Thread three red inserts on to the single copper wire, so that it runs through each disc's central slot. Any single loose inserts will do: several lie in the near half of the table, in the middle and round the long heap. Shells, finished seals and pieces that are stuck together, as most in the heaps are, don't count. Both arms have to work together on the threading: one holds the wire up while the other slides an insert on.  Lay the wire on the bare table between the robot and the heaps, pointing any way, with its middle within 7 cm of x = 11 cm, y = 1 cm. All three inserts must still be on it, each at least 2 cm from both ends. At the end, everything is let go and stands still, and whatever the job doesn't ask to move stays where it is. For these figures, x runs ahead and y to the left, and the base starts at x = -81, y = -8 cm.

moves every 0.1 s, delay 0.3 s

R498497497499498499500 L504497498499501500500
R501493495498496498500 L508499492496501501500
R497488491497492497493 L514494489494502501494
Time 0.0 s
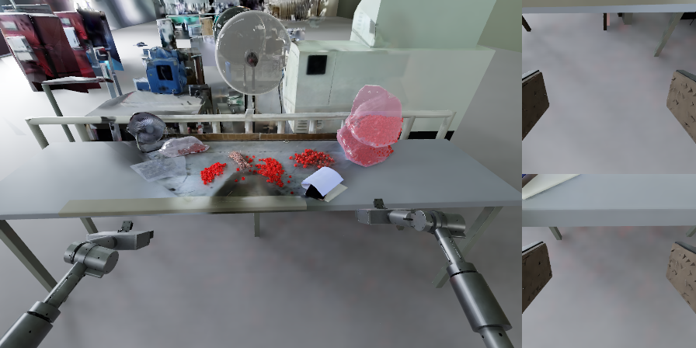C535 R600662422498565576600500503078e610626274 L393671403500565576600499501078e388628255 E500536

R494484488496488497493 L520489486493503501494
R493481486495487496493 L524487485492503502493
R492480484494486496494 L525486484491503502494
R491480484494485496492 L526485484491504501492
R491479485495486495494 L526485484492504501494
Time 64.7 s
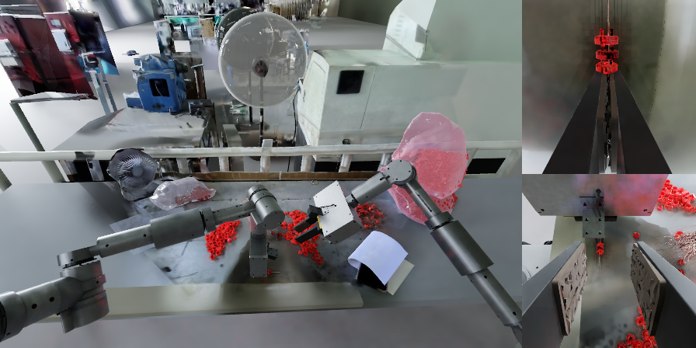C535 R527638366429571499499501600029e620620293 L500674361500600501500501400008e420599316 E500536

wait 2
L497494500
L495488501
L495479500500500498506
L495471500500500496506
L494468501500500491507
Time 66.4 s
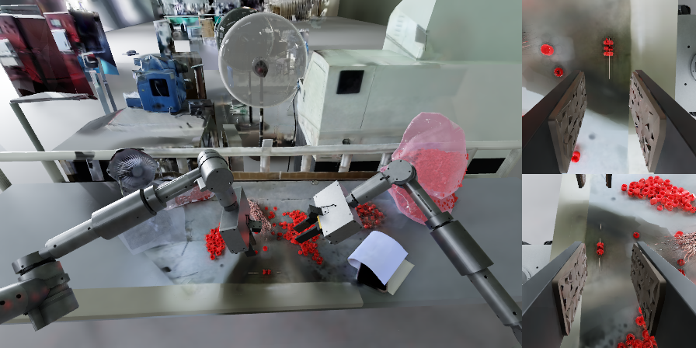C535 R527638366429571499499501600029e620620293 L495648361527596501500501400027e400603316 E500536

hold
hold
hold
hold
hold
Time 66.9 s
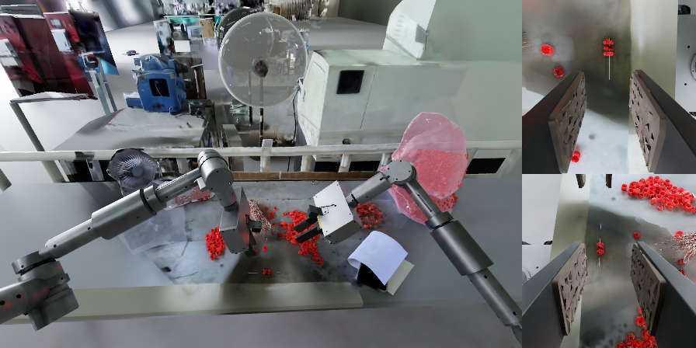C535 R527638366429571499499501600029e620620293 L495648361527596501500501400027e400603316 E500536

hold
hold
hold
hold
hold
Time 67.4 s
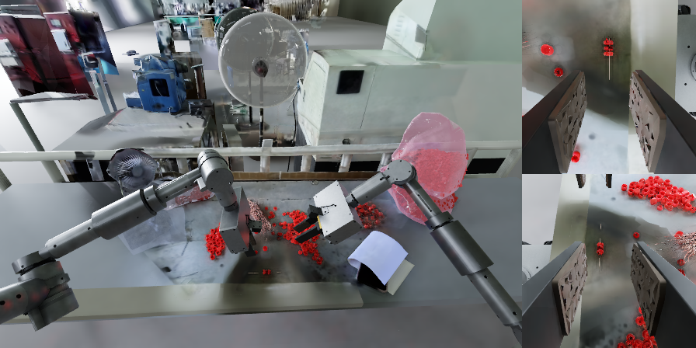C535 R527638366429571499499501600029e620620293 L495648361527596501500501400027e400603316 E500536

done
